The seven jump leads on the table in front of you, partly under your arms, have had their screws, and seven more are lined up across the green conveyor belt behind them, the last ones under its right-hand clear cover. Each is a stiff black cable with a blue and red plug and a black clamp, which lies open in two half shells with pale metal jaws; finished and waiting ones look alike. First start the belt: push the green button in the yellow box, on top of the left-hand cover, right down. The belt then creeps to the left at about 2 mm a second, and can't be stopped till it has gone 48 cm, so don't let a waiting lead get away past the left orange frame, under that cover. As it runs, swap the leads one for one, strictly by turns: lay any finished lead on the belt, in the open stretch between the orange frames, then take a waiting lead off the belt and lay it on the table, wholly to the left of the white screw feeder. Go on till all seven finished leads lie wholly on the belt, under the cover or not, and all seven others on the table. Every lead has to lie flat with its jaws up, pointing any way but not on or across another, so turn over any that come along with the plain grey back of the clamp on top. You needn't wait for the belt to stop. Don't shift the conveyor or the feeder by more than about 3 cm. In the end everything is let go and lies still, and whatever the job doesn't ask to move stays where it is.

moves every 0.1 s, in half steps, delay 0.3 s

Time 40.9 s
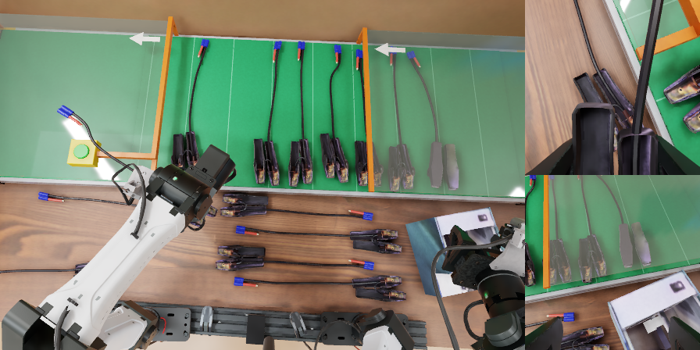C576 R598644262519565574597500476066 L457679286458588521546501589047

L537496580496562506490
L539502578490560503490
L537508576486560501490
L539512578484558497490
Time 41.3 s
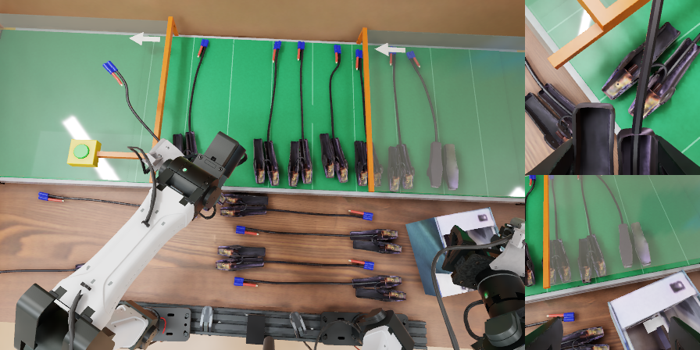C576 R598644262519565574597500476066 L464680299465587534569499572047

L541512576484558495490
L541508576481558491490
L543506573479556491490
L543508571477554489490
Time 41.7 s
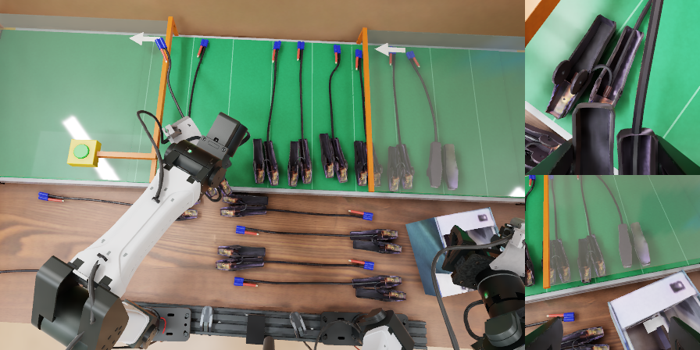C576 R598644262519565574597500476066 L471685310476591534586503552047

L540514566475554490490
L531526550479544491490
L520530537488532493490
L513528523492524495490
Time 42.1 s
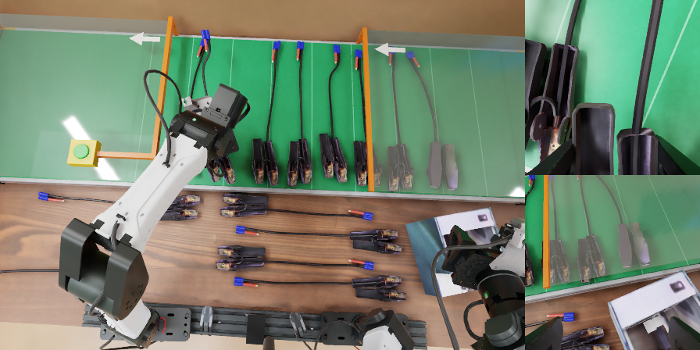C576 R598644262519565574597500476066 L477689320488596526596505528047

L507516524498516496490
L504508526502510496490
L502504526506506496490
L500502524506504498490
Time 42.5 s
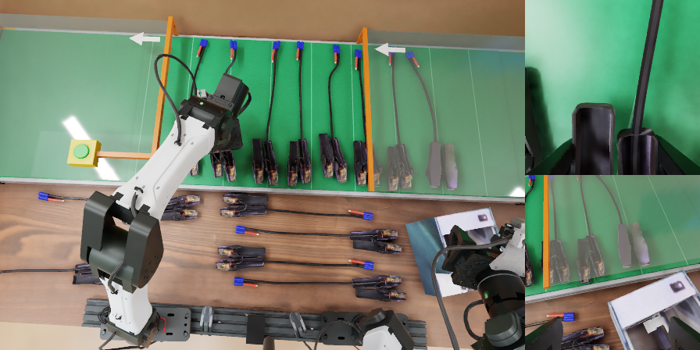C576 R598644262519565574597500476066 L480697322492598518599505515047

L495506518
L493512512
L493516510
L490520507
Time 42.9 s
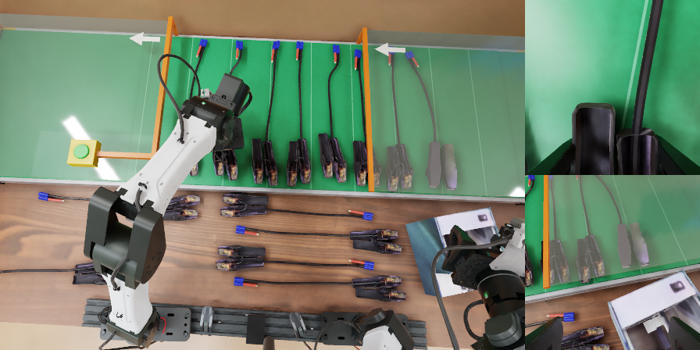C576 R598644262519565574597500476066 L481698324494598520599503513047

L488518505
L488512505
L488506505
L490504507
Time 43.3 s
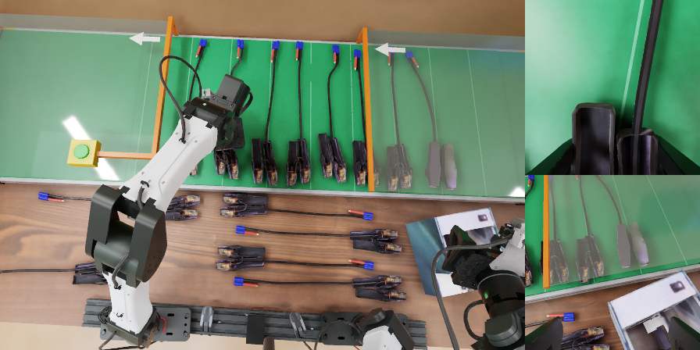C576 R598644262519565574597500476066 L482700325494598521599503513047

L488504507
L490504507
L490504505
L496502502
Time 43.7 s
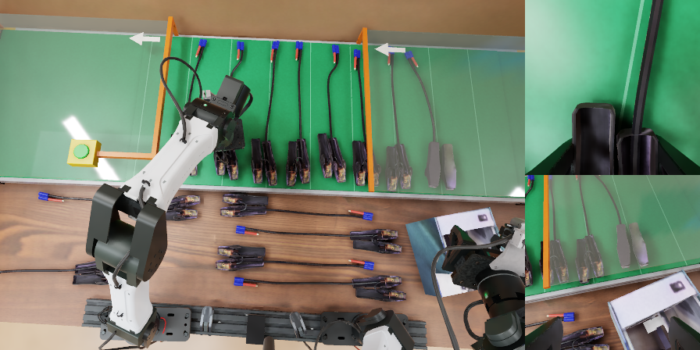C576 R598644262519565574597500476066 L481701325494598521599503513047

hold
hold
hold
L502496504502500498518
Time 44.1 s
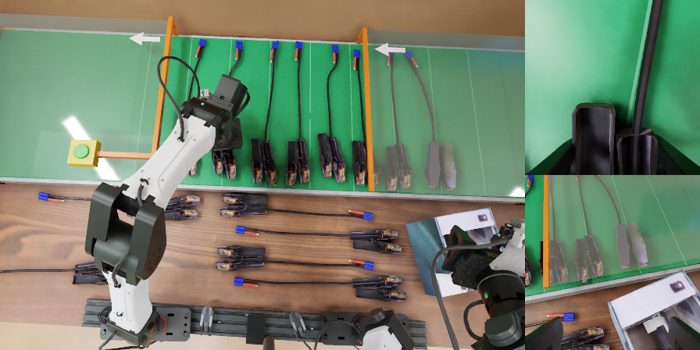C576 R598644262519565574597500476066 L480701325494598521599503512047

L502490508502500498518
L505474512506500496513
L507456516508500496500
L507426516510500495500
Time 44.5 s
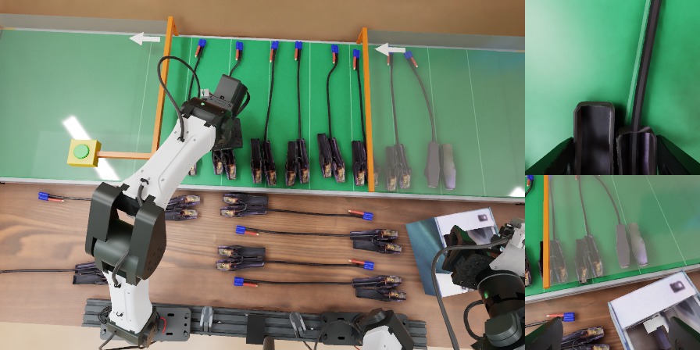C576 R598644262519565574597500476066 L480701326494598521599503512063

L507400516512500495500
L523388509514500495500
L538384500514500495500
L562400494518500497500
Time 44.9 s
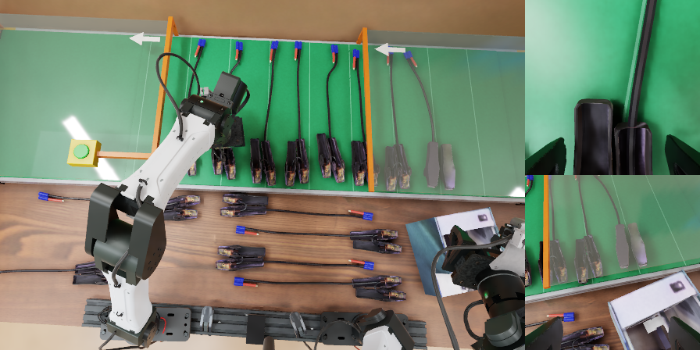C576 R598644262519565574597500476066 L480697326494598520599503512063

L586418491520500497500
L585436487520500499500
L570458492518496499500
L552478497516494499500
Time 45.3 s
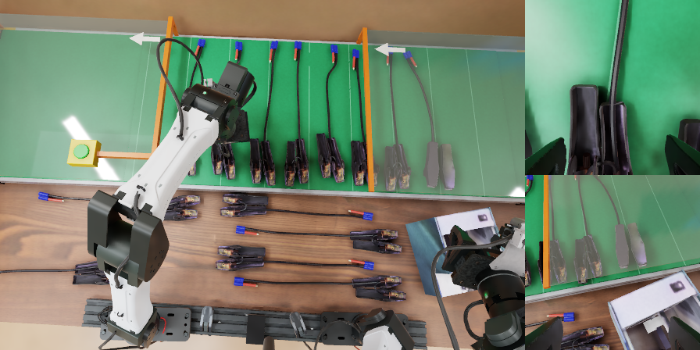C576 R598644262519565574597500476066 L488689324495597522600503509063

L542490501514492499500
L534496502512494501500
L522506499508494501500
L512514499506494502500
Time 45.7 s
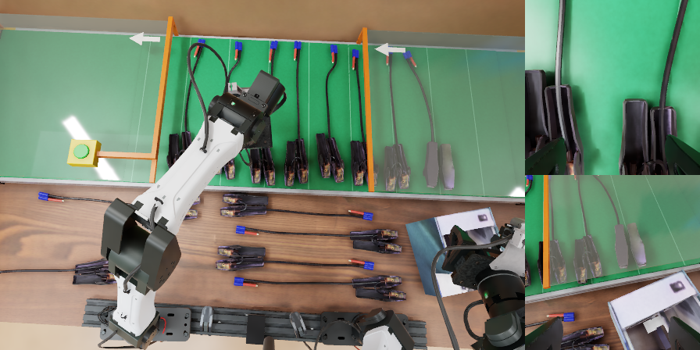C576 R598644262519565574597500476066 L498686322496596528600502508063

L504518498504494504500
L502520494502496504500
L502518496
L502518494
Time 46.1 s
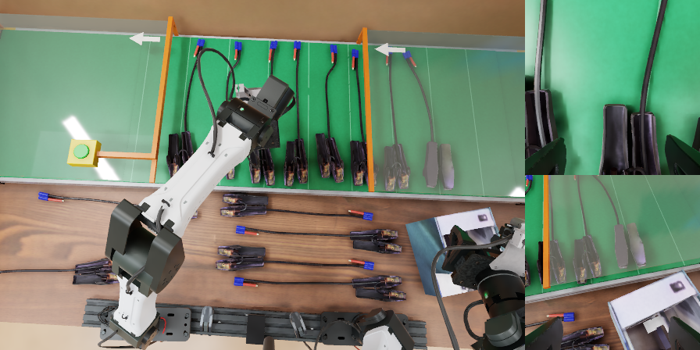C576 R598644262519565574597500476066 L500688323497595530600501509063

L504516496
L504510496
L504506496
L504504496
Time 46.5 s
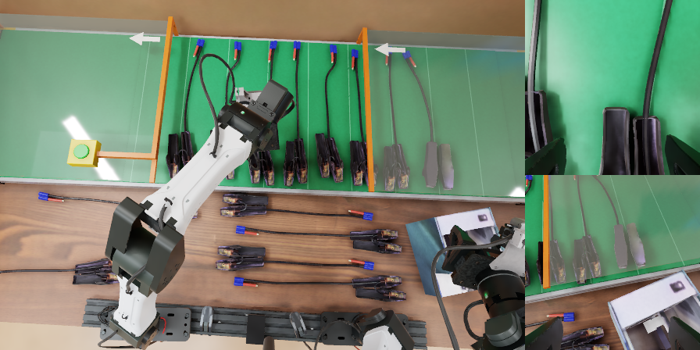C576 R598644262519565574597500476066 L500691323496595531600501509063

L504504496
L504502496
hold
hold
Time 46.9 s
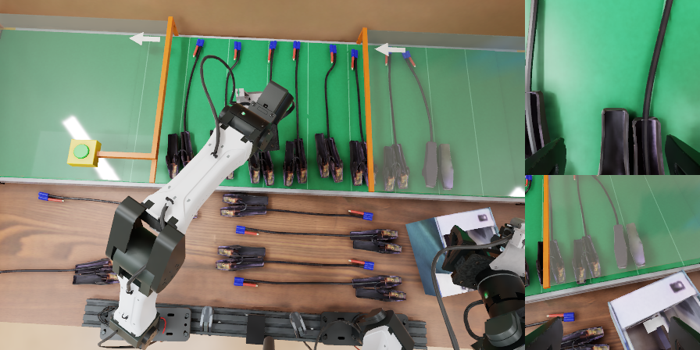C576 R598644262519565574597500476066 L500691323496595531600501509063

hold
hold
L504516498
L508530498
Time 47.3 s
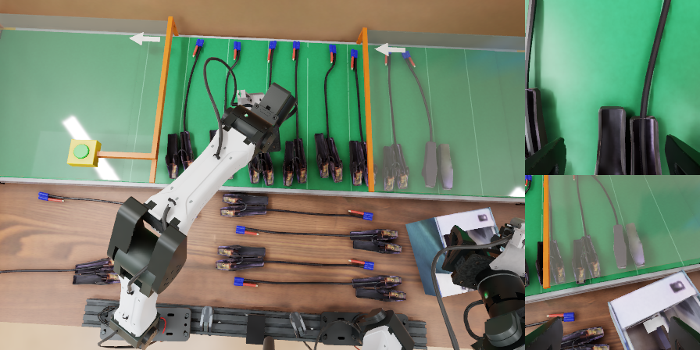C576 R598644262519565574597500476066 L501692323495595532599502510063

L508530496
L506528496
L504520500
L504518502
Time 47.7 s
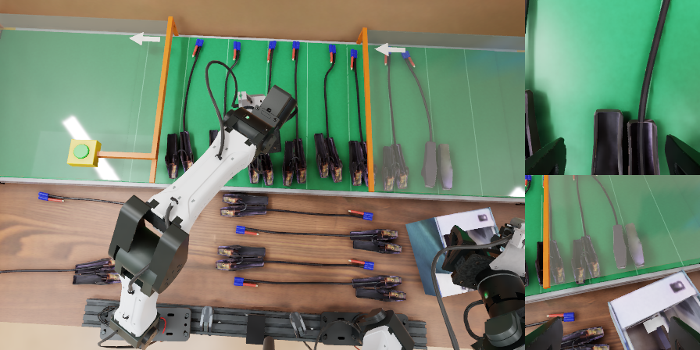C576 R598644262519565574597500476066 L501695322495595531599502510063

L504516500
L502516498
L502516500
L502514500
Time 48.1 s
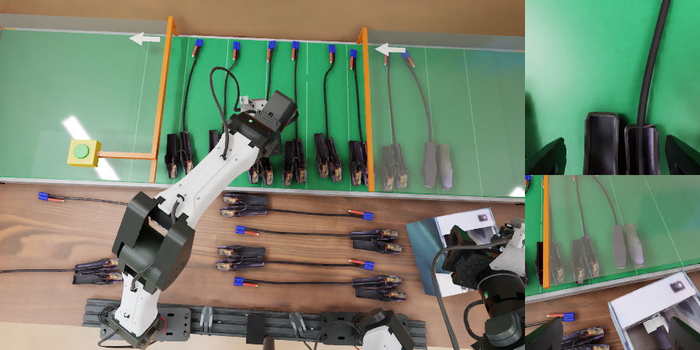C576 R598644262519565574597500476066 L502699322495595531599502510063

L500512500
L500508500
L502504500
hold
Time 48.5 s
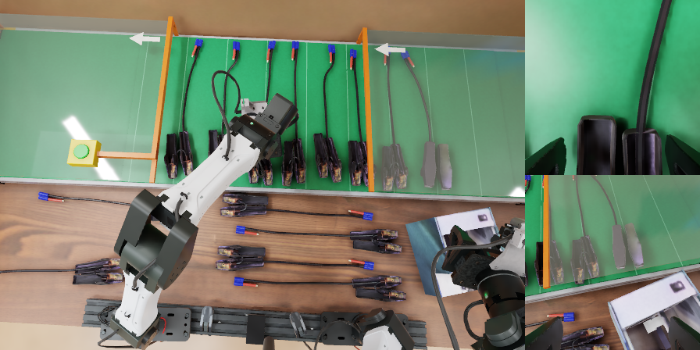C576 R598644262519565574597500476066 L502701322494595531599502510063

hold
hold
L500500500500500500470
L498500500500500500470
L500496504500500500485
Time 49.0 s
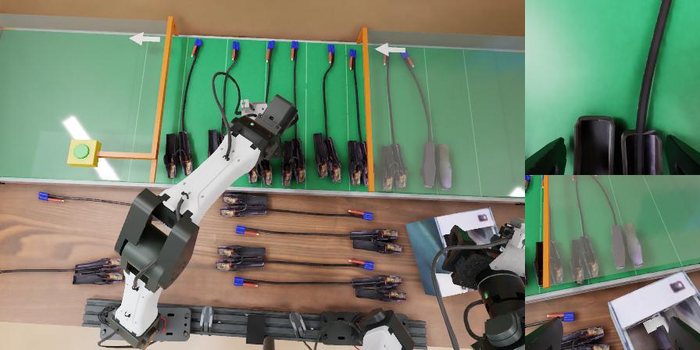C576 R598644262519565574597500476066 L502702322494595531599502510063

L502490506502500498485
L507472512504500496485
L511456515508500494490
L511426515509500491490
L511398515511500491490
L494384496511490491490
L477374479512482493490
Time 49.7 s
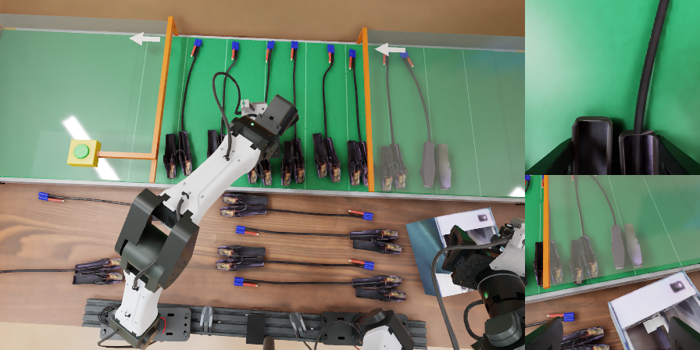C576 R598644262519565574597500476066 L502701322494595531599503510050

L458376465516470493490
L450384463522464493490
L452410465520466493490
L445430459516462497490
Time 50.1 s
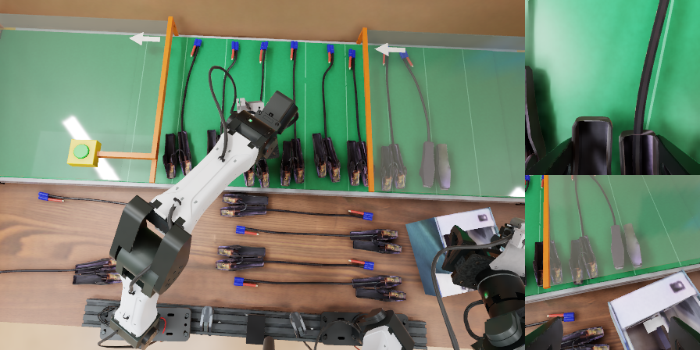C576 R598644262519565574597500476066 L498691318490595529598505517050

L439440454512458497490
L447444459512464497490
L445440461516462497490
L439442456516458497490
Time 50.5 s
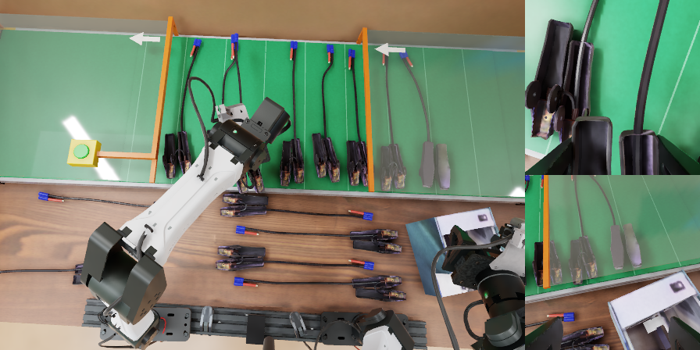C576 R598644262519565574597500476066 L490685310484594530594505534050

L447448461514464497490
L445452459514462497490
L439456456514458499490
L445460461512464499490
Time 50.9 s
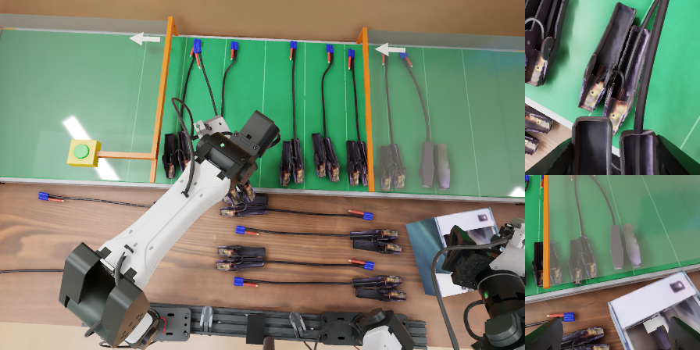C576 R598644262519565574597500476066 L482681303477593529586505551050

L443462461514460497490
L437466456514458497490
L443468461512464497490
L441468460512460497490
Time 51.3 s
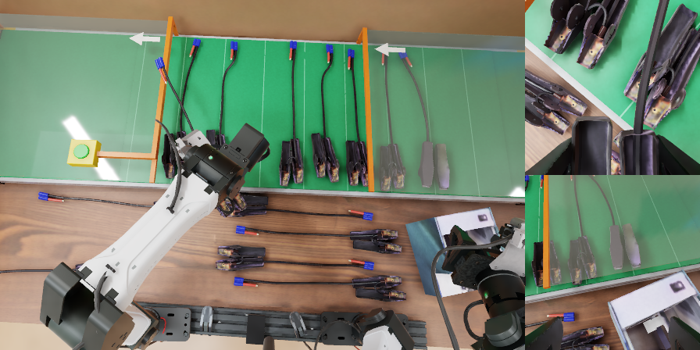C576 R598644262519565574597500476066 L475680296471592526576505565050

L431472456512456497490
L437474460510462497490
L437474460510460495490
L433478454510456495490
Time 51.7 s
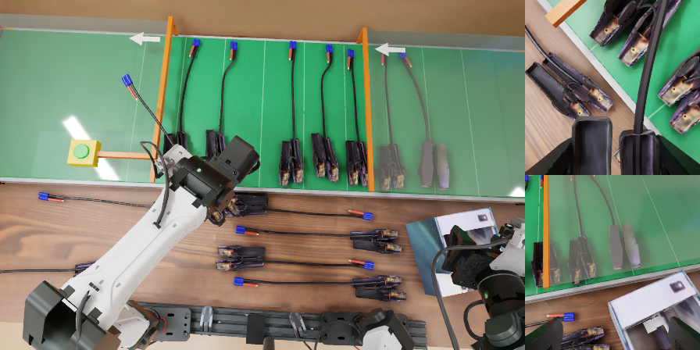C576 R598644262519565574597500476066 L467679287465591521563506578050

L441482458508462498490
L441486456508460496490
L439490452508458494490
L443490455506464494490
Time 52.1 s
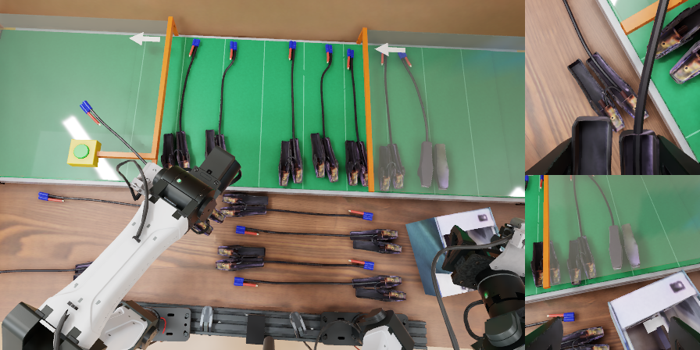C576 R598644262519565574597500476066 L457679280462591515546505588050

L447498453505462492490
L445508447505460492490
L449510451503464492490
L455520455505466490490
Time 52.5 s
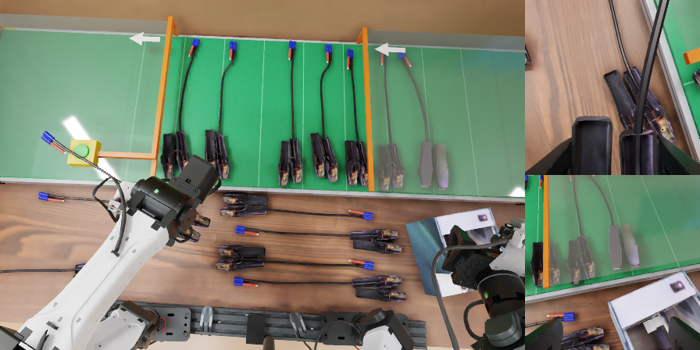C576 R598644262519565574597500476066 L449680274460591509530504595050

L457532459505466488490
L455542455503466488490
L461550460505470488490
L470558466505476488490
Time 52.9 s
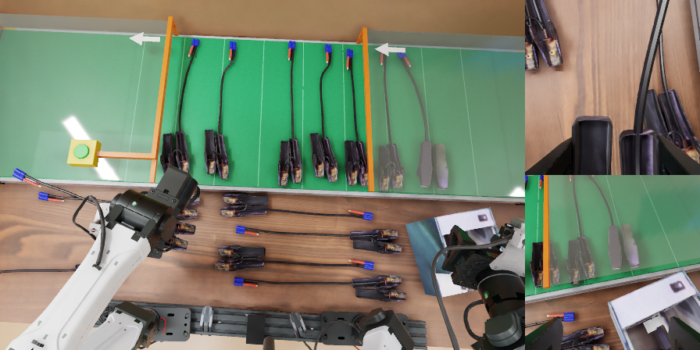C576 R598644262519565574597500476066 L440685265461592500512504599050

L474560468503478490490
L482540475501484492490
L489536483503490492490
L493534490506492494490
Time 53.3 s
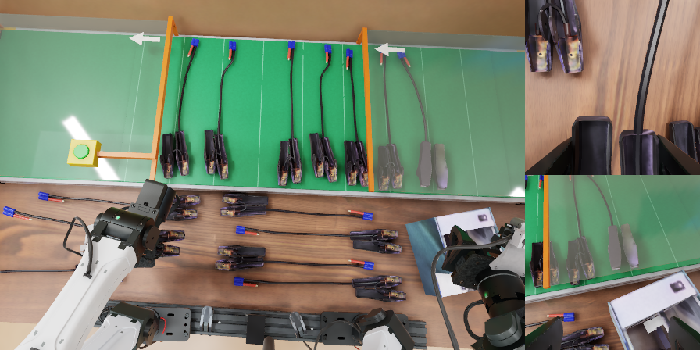C576 R598644262519565574597500476066 L434696259465594496497503600050

L493534488504494494490
L495528490502496496490
L498522492
L500520494
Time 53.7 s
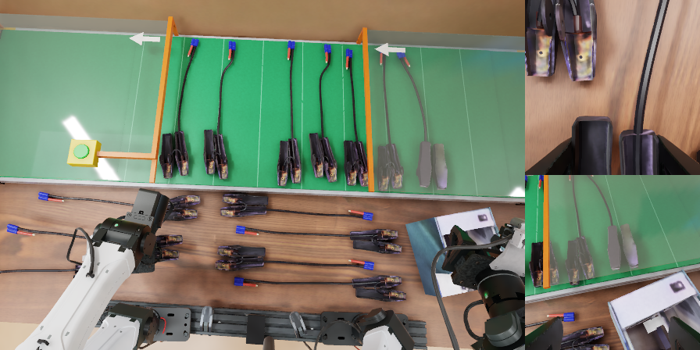C576 R598644262519565574597500476066 L432704257467594495492502600050

L500516496
L500514496
L500512496
L500512496
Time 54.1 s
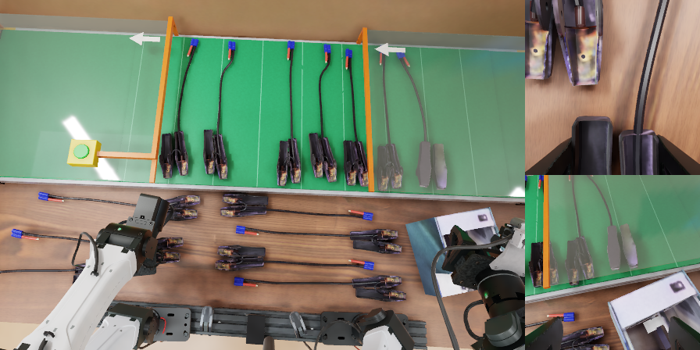C576 R598644262519565574597500476066 L432708256467594495491502600050

L500512498
L500508498
hold
hold
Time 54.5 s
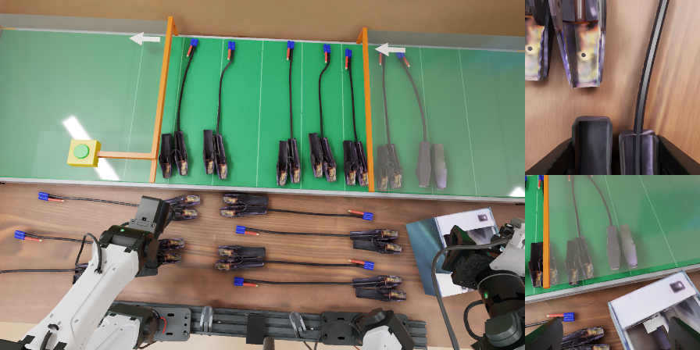C576 R598644262519565574597500476066 L432711255467594495491502600050

hold
L500492506504498496519
L501486514508498496519
L504474524512500495513
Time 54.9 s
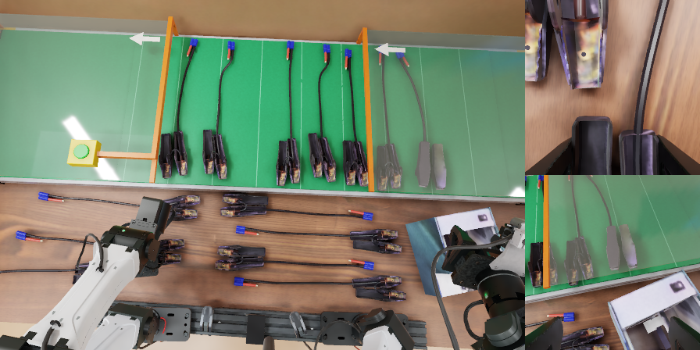C576 R598644262519565574597500476066 L432711255467594495491502600050

L506464532514502495500
L506444534514502495500
L506430530510502495500
L503416544512506495460
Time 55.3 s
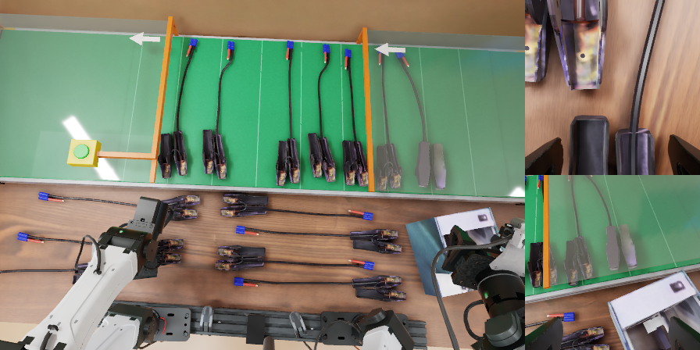C576 R598644262519565574597500476066 L432710256468595497490499599067

L502408556516510493460
L499396572519516491478
L495390578519522489500
L495432584521526487500
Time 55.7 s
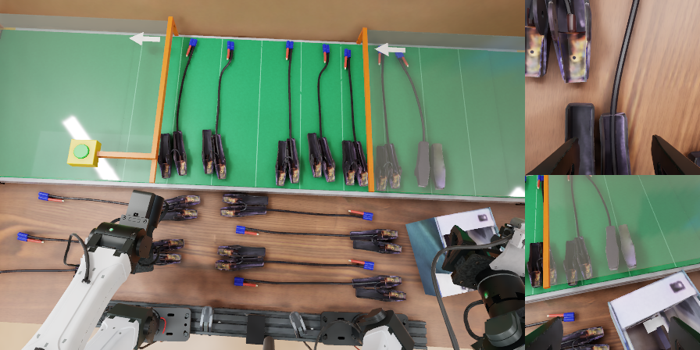C576 R598644262519565574597500476066 L431699260469595500491497600028

L497480586519528487500
L500510570513528487500
L504524556509526487500
L503526542507522490500
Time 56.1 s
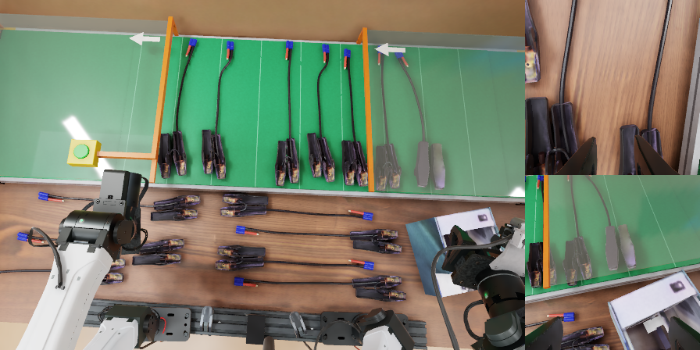C576 R598644262519565574597500476066 L430689274474596514498485599025

L504534528503518492500
L505532518499514492500
L507526510500512494500
L504522504500508496500
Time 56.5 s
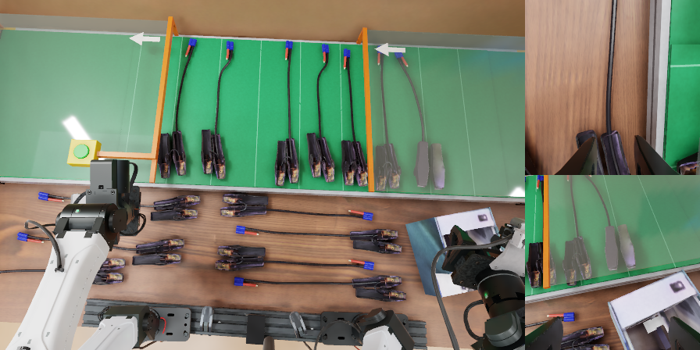C576 R598644262519565574597500476066 L429693283480595523506478597025

L504520500498506496500
L502520500
L502518500
L502518498
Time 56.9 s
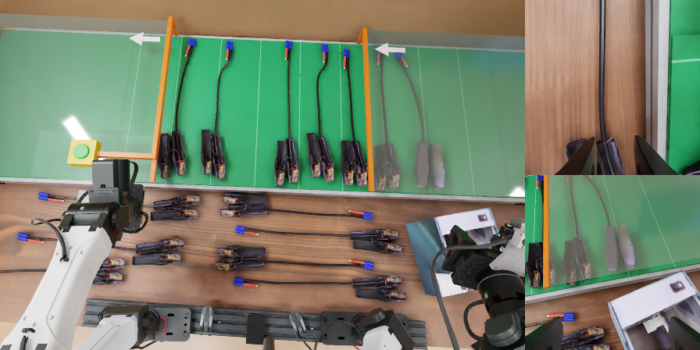C576 R598644262519565574597500476066 L430698284483596524508477597025

L502516498
L502510500
L502506500
hold
